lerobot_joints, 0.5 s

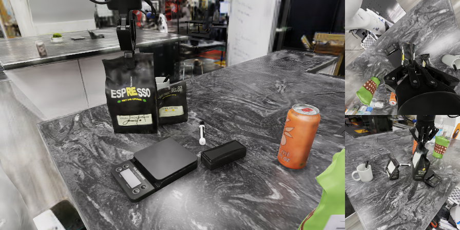R joints -4 -32 11 -126 5 92 50, 364 71 255, -5 -1 -100, 71 70 -4, 12. Camera 36 -367 388, 65 60 -47, 66 -75 -3
{"j1.pos": -3.6, "j2.pos": -31.7, "j3.pos": 11.0, "j4.pos": -126.1, "j5.pos": 5.4, "j6.pos": 91.5, "j7.pos": 49.9, "grip.pos": 14}

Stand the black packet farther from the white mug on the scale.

{"j1.pos": -8.2, "j2.pos": -34.2, "j3.pos": 4.5, "j4.pos": -129.9, "j5.pos": 0.9, "j6.pos": 93.0, "j7.pos": 44.9, "grip.pos": 1}
